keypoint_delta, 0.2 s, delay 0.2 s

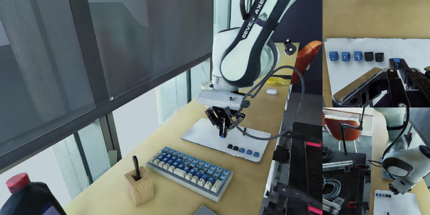R 188 388 600, 0 100 1, -81 -1 58, 13. Camera 450, -4 41 91, 100 9 0

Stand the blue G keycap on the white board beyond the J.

R493523510491500507512501492
